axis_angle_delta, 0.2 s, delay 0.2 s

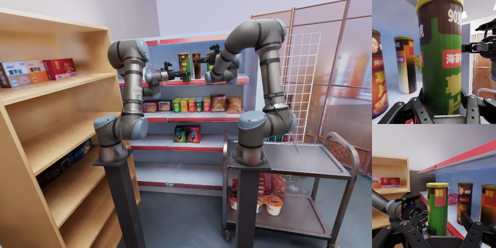R 589 -66 161, 42 91 0, 91 -42 0, 88. L 632 9 72, 53 -85 0, -85 -53 0, 68. Camera -821 -194 237, 92 15 -37, 14 -99 -7

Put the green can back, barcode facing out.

right position: 0.7 1.4 0.2; rotation: 0.11 -0.45 0.89 0.2
left position: 0.0 -0.1 -0.1; rotation: 0.02 0.28 -0.96 0.2; gripper: 4.3
